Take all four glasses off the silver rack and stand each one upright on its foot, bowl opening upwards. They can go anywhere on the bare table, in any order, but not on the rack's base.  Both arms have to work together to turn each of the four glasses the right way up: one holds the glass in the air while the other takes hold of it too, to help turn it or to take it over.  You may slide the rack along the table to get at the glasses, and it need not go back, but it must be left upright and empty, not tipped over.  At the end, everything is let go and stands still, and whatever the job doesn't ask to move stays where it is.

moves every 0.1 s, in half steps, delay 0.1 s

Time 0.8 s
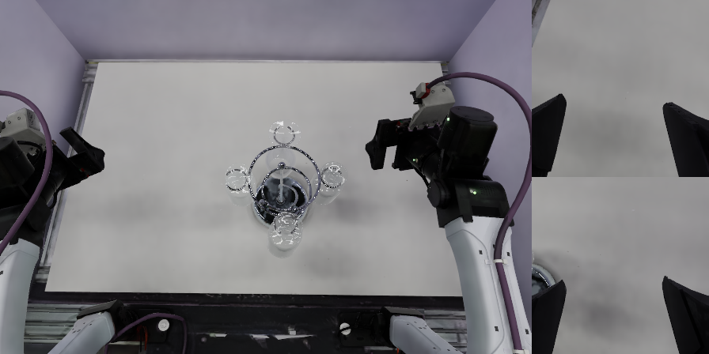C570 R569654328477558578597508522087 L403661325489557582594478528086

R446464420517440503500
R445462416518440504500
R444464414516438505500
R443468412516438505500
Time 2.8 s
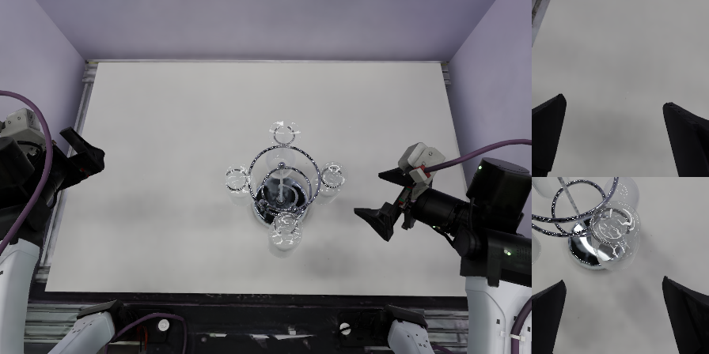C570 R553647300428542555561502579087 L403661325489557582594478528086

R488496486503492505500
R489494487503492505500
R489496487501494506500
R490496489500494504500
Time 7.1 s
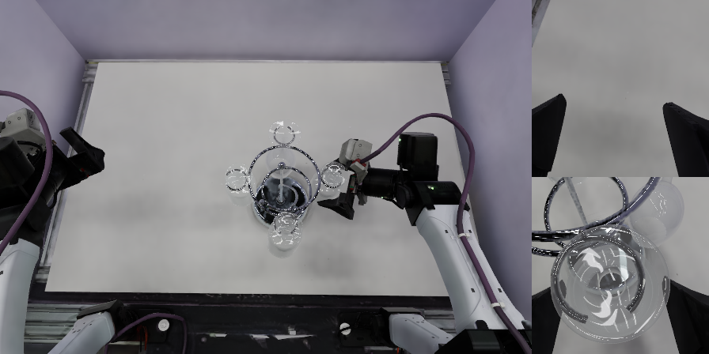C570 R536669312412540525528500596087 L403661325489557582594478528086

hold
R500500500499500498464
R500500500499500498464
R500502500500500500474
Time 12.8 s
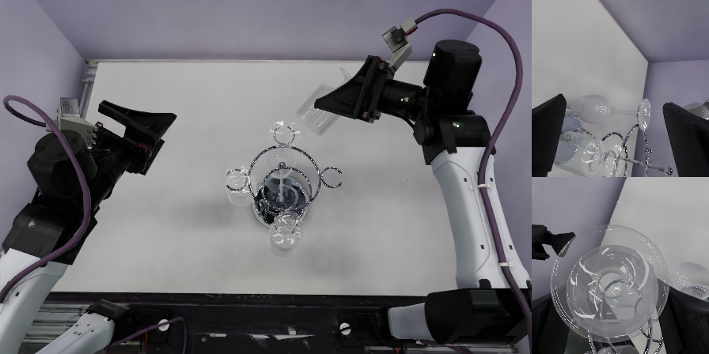C570 R530629338415523547543581538069 L458634328530533590546413516086

R426446548476548546490 L569406521522494455500
R428444547477548547490 L566404521522494455500
R428442545478550549490 L565402519522494455500
R436440546481550547490 L560402517521494456500
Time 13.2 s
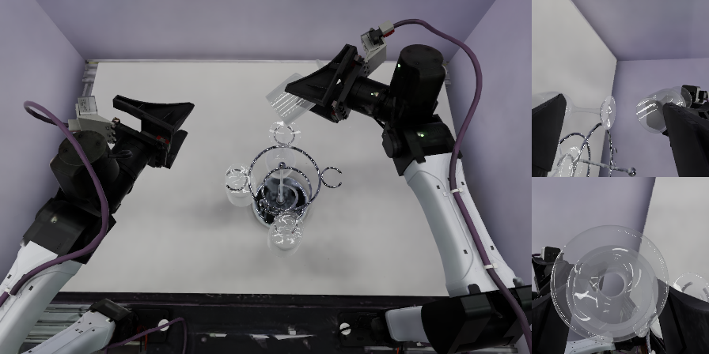C570 R516625341418516554531593519069 L469628330534524591531406513086

R445444543484548544490 L553406516520494459500
R460448540488546539490 L543414514520494463500
R484460539495540530490 L526426512517494471500
R492466538497536526490 L522432509517494476500
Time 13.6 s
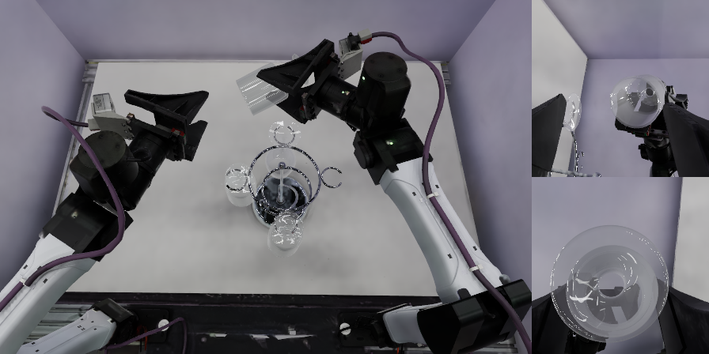C570 R505620342422511562518598505069 L477622331536515592517402509086

R494470537498534523490 L520434508515496477500
R489472532500532522490 L523436506514496479500
R487476527499528521490 L521438507513498480500
R489476528501526520490 L519442506513498482500
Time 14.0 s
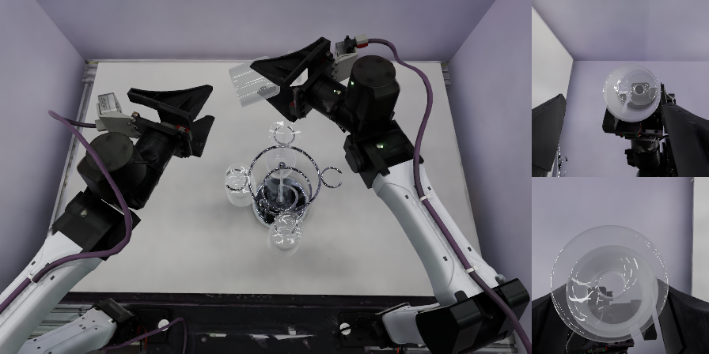C570 R501617343427508567511599499069 L480620332535510593511401507086

R493478530502526517490 L518444504512498483500
R494478532502526517490 L517446503512498483500
R493478530502526517490 L519446502512500483500
R495480530504524516490 L514448502513500485500
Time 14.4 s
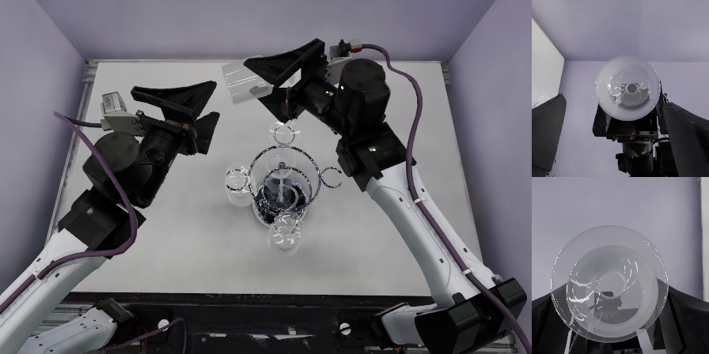C570 R499617343428508569507600496069 L482618332535508593507400506086

R500480531507522514490 L510452502512500487500
R504480531508522512490 L508454503511500490500
R507482532509520509490 L507456501509500491500
R506486530509520509490 L507458501509500491500
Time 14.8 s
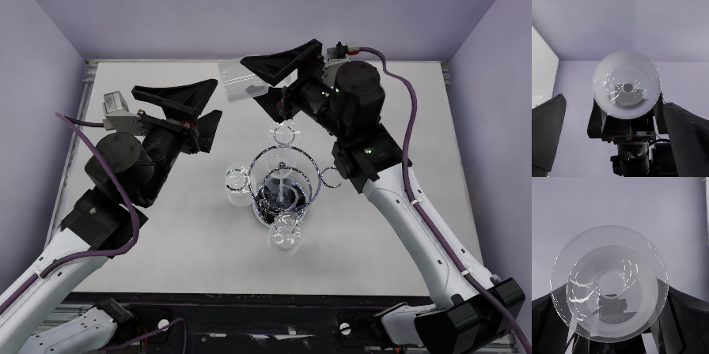C570 R498616343430507571504600494069 L483617332535506593505400505086

R505486529509518509490 L507458501509500491500
R504488527508516507490 L504464500507500492500
R505494524505514506490 L503476501506500495500
R508500521504512503490 L501490502
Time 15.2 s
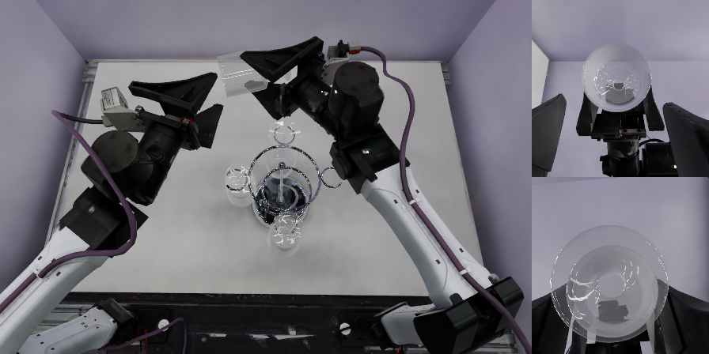C570 R497614345433503574501600497069 L483612332535502594502400501086

R507502514501508502490 L502500499
R505502506 L502504499
R502504499 L500506500
R499506498 L500506500
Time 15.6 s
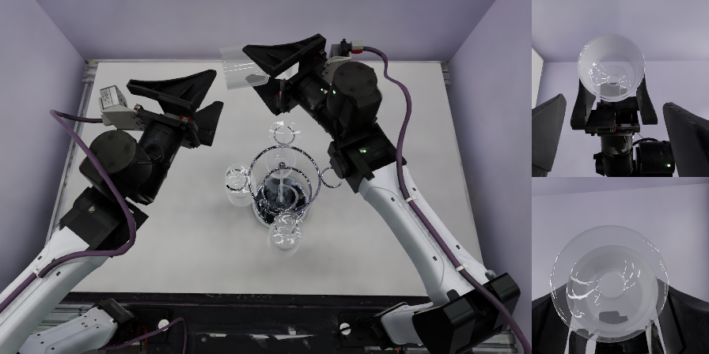C570 R498613347436501577500600498069 L484611333535500594501400500086

R499506498 L500506500
L500506500
L500506500
L500506500
L500506500
L500506500
L500504500
L500506500
L500504500
L500504500
L500504500
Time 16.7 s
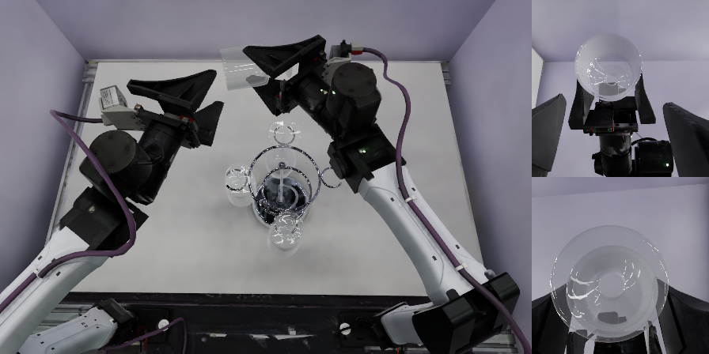C570 R498614347436502577500600497069 L484611333535500594501400500086

L500504500
L500504500
L500504500
R500496500 L500504500
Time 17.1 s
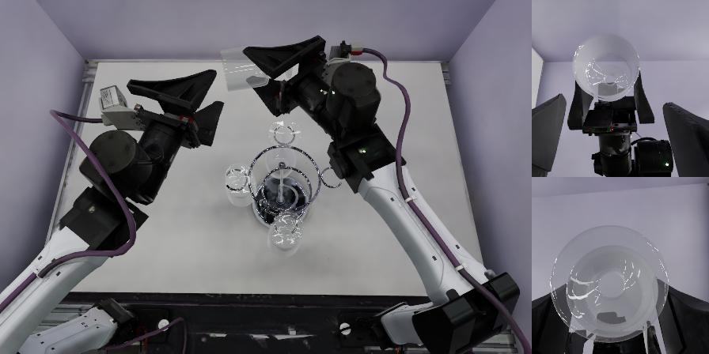C570 R498615347436503577500600497069 L484611333535500594501400500086

R500496500 L500504500
R500496500 L506506513
R500496500 L513508525
R500496500 L521510541
R500496500 L522500549
R500496500 L521480546
R499496498 L512458528508500494500
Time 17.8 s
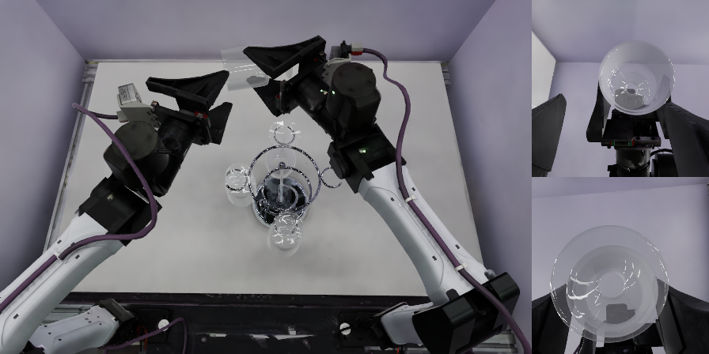C570 R499615348437503578500600496069 L488618338535505593504400504086

R495492494 L508462525508500494500
R495492494 L505468524506500495500
R495492494 L506472526506500495500
R496492496 L504474525505500497500
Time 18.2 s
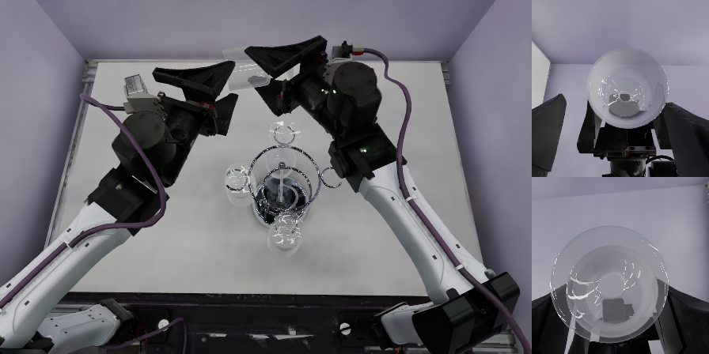C570 R499615348437503577501600496069 L490616341535504593503400503086

R496492497 L504474522505500497500
R498492496 L504476522
R501492497 L506478521
R503492501 L503478519
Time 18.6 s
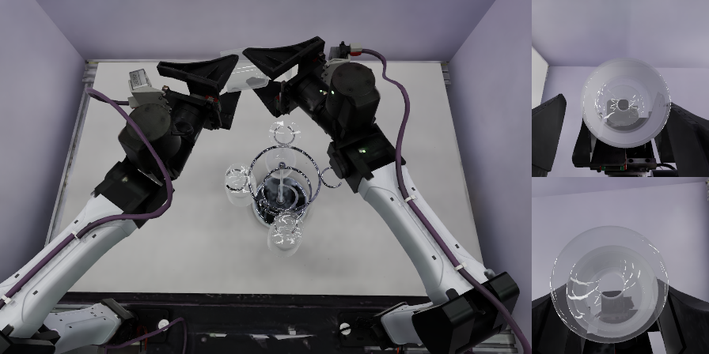C570 R498615347436504577501600496069 L491616344535503594502400503086

R503492501 L500478513505502497494
R503492501 L496478511504502498494
R502492499 L497478508504500498495
R503492501 L497482508
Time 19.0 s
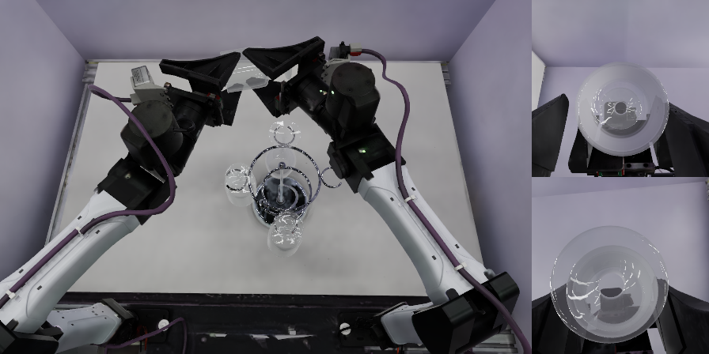C570 R498615347436504577501600496069 L492616345535502594501400502081

R503492501 L496484506
R503494501 L496486506
L495490503502500499469
L498492501501502502469
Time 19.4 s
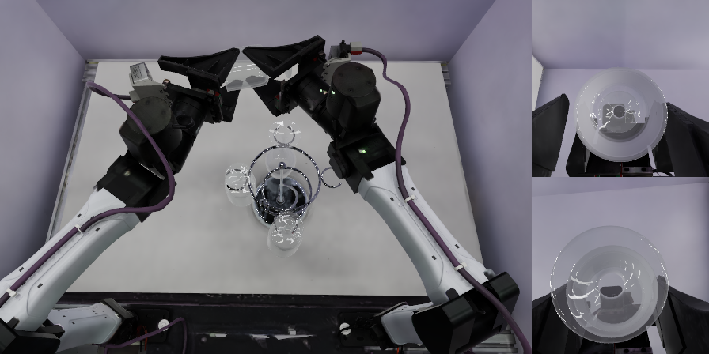C570 R498614347436502577500600497069 L492614346535502594501400501081

L501498497501502502478
L501502497499502503482
L501502497498502501482
L501502497498502501482
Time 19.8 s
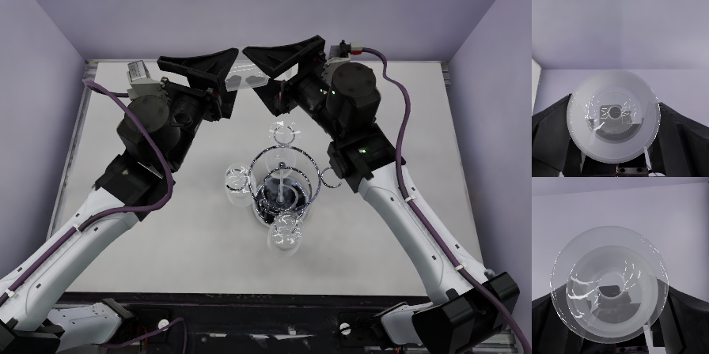C570 R498614347436502577500600497069 L491613346535501594500400501069

hold
hold
hold
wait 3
R502500499502500499518
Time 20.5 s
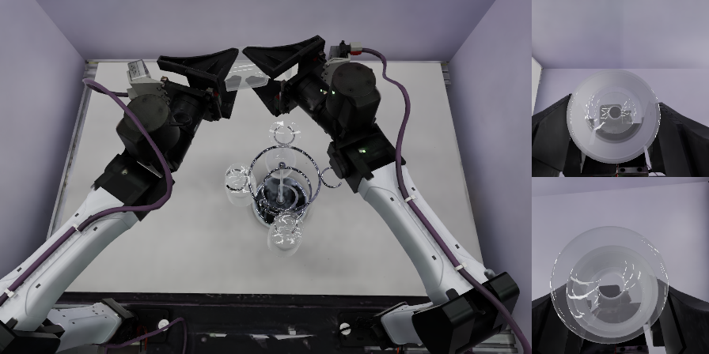C570 R498614347436502577500600497069 L491613346535501594501400501069

R500500500502500499518
R500500500502500499517
L500492500
L500490500
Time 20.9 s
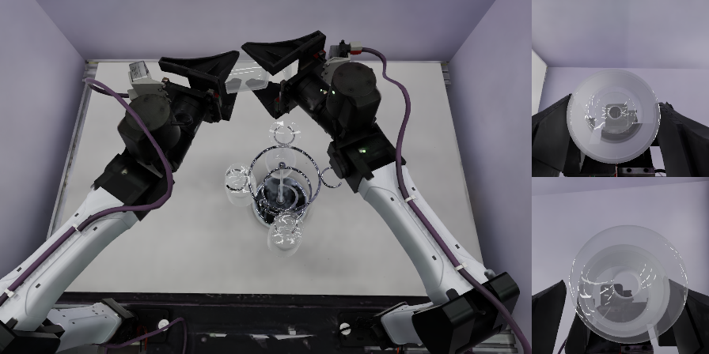C570 R498614347436502577500600497086 L491615346536504593502400503069

L500490500
L500490500
R505502493 L477492494504500500490
R512502487 L451494487
R519502479 L427512487504504513490
R527504473 L406528491504504525490
